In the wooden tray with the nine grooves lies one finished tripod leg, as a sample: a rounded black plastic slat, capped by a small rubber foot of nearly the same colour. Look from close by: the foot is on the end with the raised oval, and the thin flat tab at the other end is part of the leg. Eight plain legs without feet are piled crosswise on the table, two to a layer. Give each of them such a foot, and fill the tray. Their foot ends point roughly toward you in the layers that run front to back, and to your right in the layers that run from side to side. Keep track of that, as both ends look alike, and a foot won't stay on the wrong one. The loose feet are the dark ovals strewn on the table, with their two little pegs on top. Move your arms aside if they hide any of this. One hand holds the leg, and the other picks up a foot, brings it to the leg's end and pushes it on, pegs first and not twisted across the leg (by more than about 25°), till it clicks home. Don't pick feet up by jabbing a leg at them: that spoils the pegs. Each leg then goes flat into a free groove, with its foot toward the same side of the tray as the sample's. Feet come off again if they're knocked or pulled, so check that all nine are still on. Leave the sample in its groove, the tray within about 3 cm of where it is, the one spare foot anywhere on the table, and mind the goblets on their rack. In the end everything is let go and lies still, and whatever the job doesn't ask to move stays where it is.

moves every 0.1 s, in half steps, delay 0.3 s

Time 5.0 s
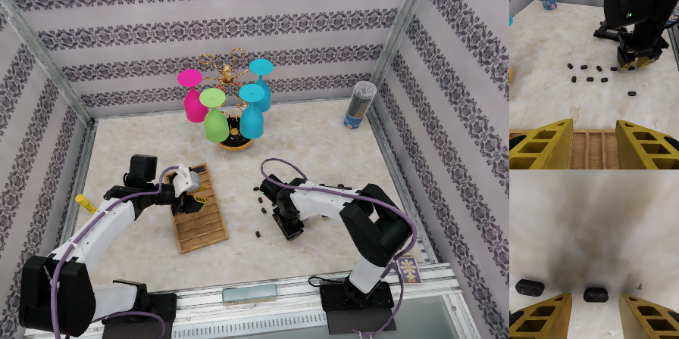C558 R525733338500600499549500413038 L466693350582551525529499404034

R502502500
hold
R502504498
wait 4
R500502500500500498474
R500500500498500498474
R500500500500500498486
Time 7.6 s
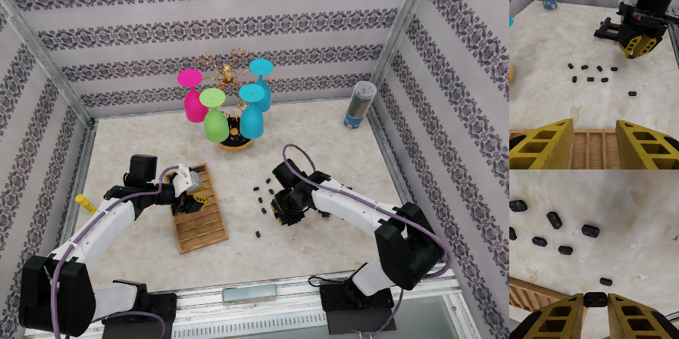C558 R516715344462592510543528414018 L466693350582551525530499404034

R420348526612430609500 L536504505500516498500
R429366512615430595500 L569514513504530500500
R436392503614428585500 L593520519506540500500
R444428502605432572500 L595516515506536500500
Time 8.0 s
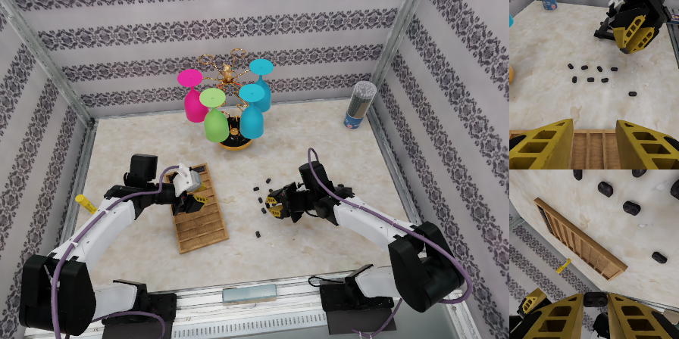C558 R508705349420556520531567433018 L467693351582552524528499404034

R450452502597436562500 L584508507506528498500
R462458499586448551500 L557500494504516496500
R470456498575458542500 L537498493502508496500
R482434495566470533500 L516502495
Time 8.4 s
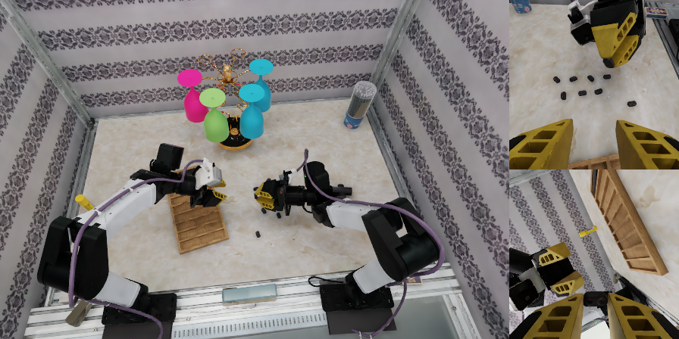C558 R499700353404523512517591461018 L481696354584553509512499401034

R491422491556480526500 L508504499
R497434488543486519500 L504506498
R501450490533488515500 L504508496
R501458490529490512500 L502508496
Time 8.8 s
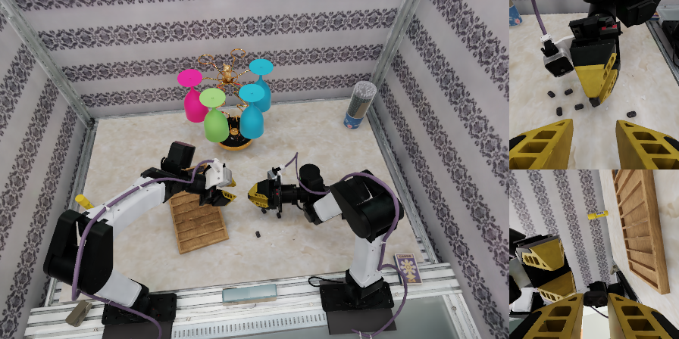C558 R495703355400509501509597479018 L486696354585551506506502400034

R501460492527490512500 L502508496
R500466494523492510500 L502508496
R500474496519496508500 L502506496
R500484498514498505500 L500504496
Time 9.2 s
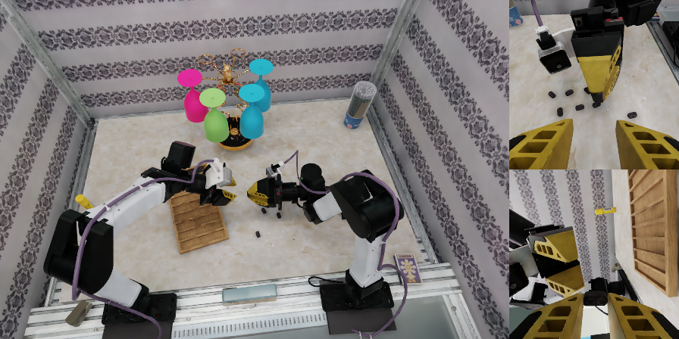C558 R495699354400504498505599488018 L487696354586551507507501400034

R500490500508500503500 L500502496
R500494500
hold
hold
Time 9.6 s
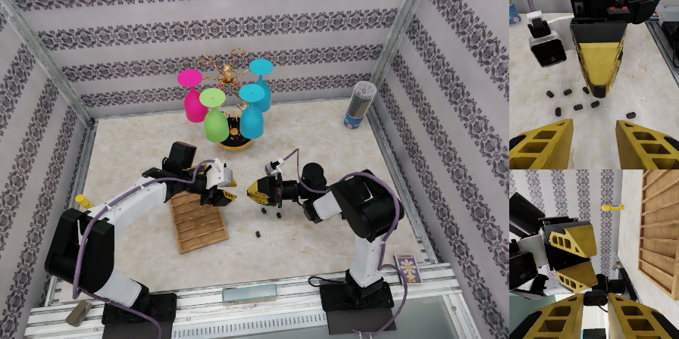C558 R495696353400501495501600496018 L487696354586551506507500400034

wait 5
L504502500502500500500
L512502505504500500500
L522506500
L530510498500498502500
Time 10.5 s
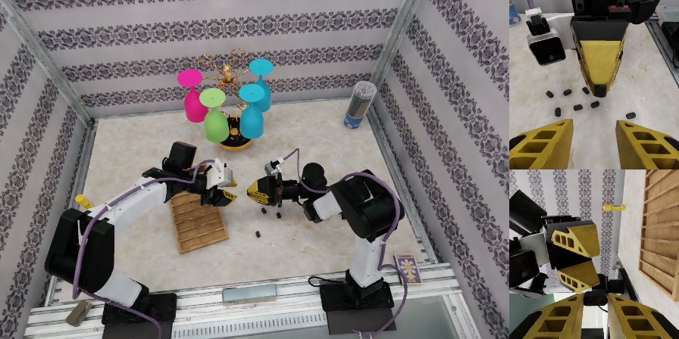C558 R495695353400501495501600498018 L487696354586551506507500400034

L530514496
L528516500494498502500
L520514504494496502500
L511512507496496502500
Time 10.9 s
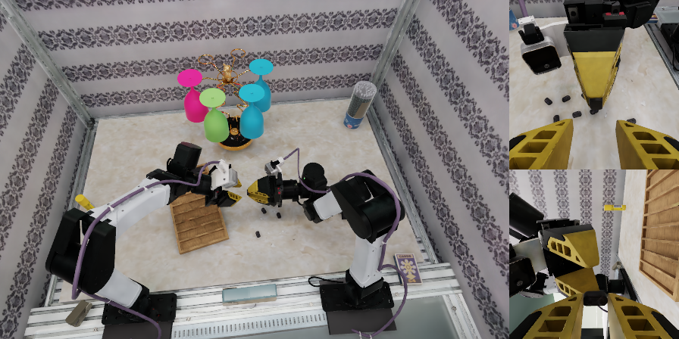C558 R495695353400500495501600498018 L491695353586551505505502400034

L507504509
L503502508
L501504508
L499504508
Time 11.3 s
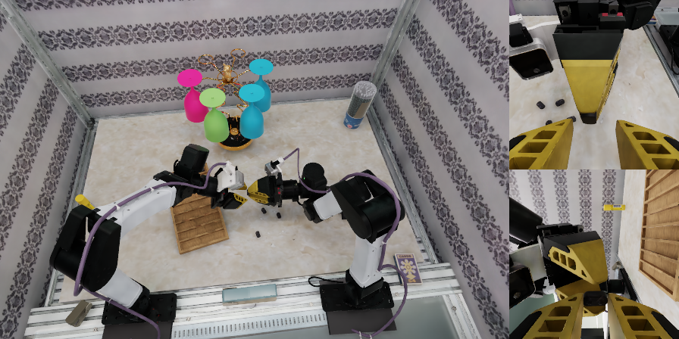C558 R495695353400501495501600498018 L494697352586551504505499400034

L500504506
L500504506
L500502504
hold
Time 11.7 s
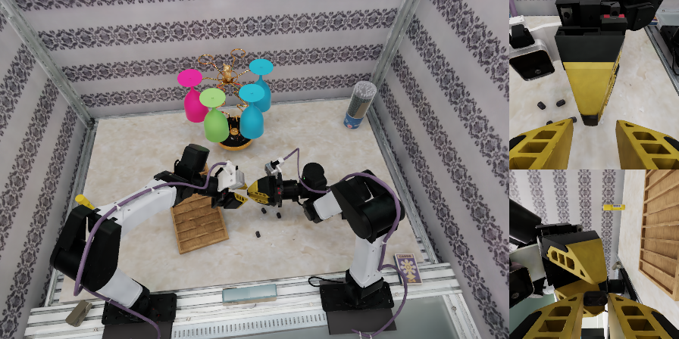C558 R495695353400501495501600498018 L495697352586551505506500400034

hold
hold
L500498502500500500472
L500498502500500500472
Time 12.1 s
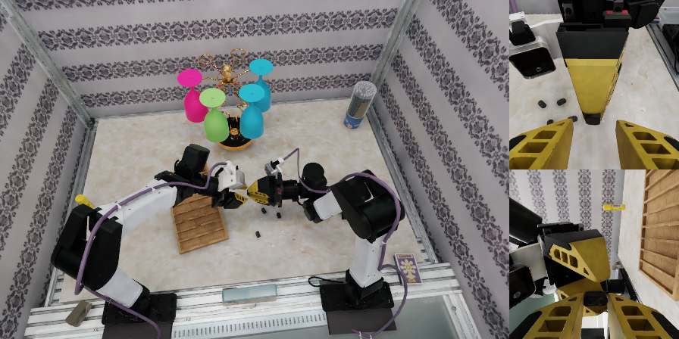C558 R495695353400501495501600498018 L495698353585552505506500400034

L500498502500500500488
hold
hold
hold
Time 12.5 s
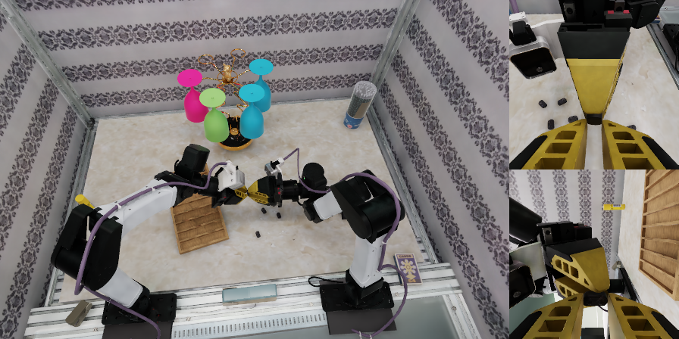C558 R495695353400501495501600498018 L495698353585552505506500400010

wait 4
R500500500500500500520
R500500500500500500520
R500502500500500500513
hold
hold
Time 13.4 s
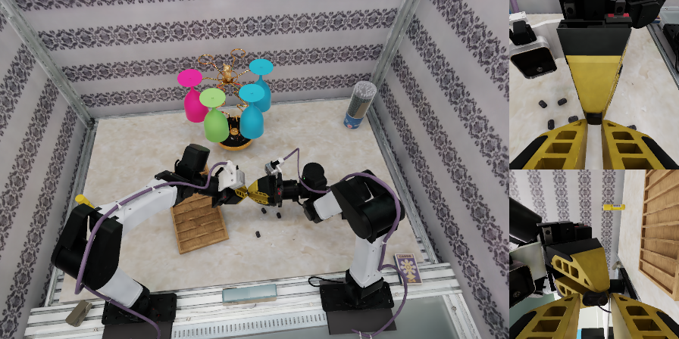C558 R495695353400501495501600498024 L495698353585552505507500400010

hold
R508508499496500498500 L494492494
R516516497492498497500 L489486491498504498500
R542542505483510487500 L476464500501498488500
R565566513474520478500 L467442509506494478500
R594572501497534460500 L455434511489476465500
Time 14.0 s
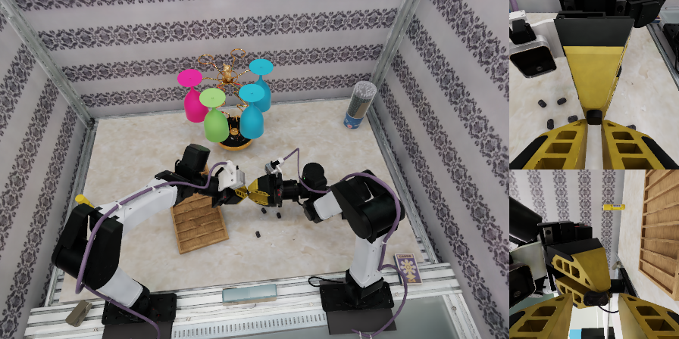C558 R495695353400501495501600497036 L495698353585552505506499400010

R611568489526538446500 L452436500470464453500
R622556475560530426500 L451454486442458445500
R629558472575520408500 L451460484425456438500
R629568470575502390500 L451456484413460433500
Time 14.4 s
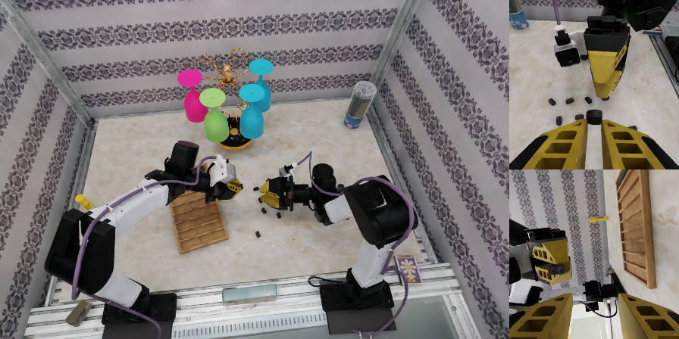C558 R506701355401512509512599491036 L489693355589545510515494401010

R631576464570486375500 L449450482409464429500
R631576468556462368500 L449450480405472428500
R631560472551444364500 L448454476401478428500
R629554472537420366500 L448470478395484434500
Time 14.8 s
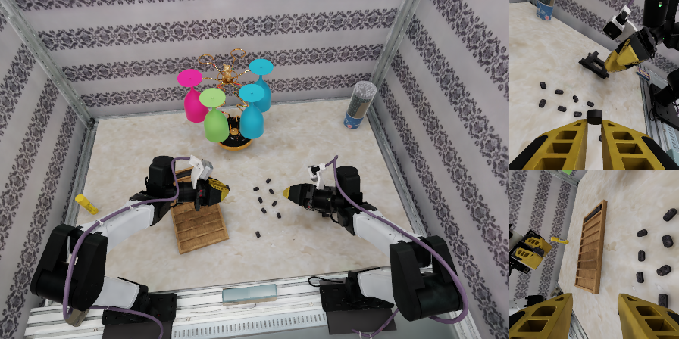C558 R525702354415540536550582527036 L480693353594528520532450419010

R625552466520404369500 L449494480386486439500
R619556467501390382500 L461502481403492452500
R615560467487382391500 L473498482427494464500
R601558472477380412500 L487486483462498477500
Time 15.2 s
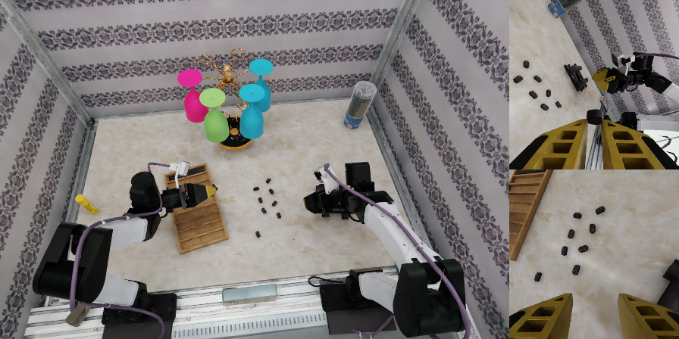C558 R541707354441571540577534554036 L473690352596510526522413455010

R588550479472380428500 L491488485481500486500
R564538481472402452500 L495496486492500493500
R544526481474426468500 L495500488
R526514478479454482500 L495502488
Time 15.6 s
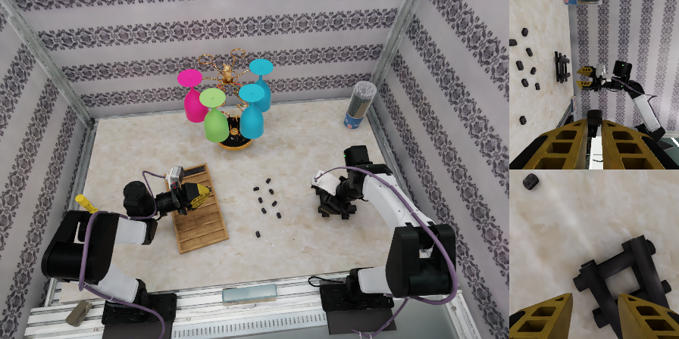C558 R557714354474594520547494588036 L468692352596503528504400499009

R514508479483474493500 L495504490
R506506480484486497500 L495502492
R504506480484494499500 L496500496
R501506482484496501500
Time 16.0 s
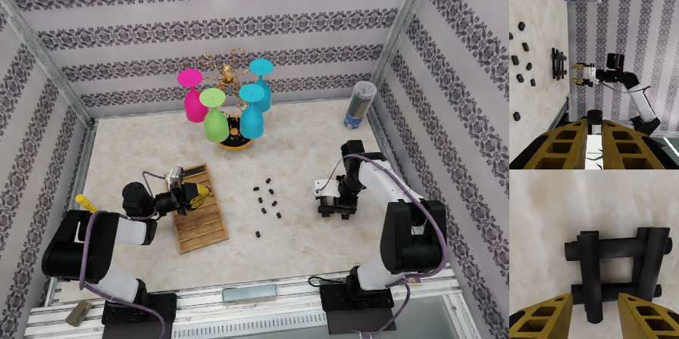C558 R565718355491599506505494600036 L468691351596502528501400503009

R499506482484498501500
R499506484486500501500
R499504486490500501500
R499500490
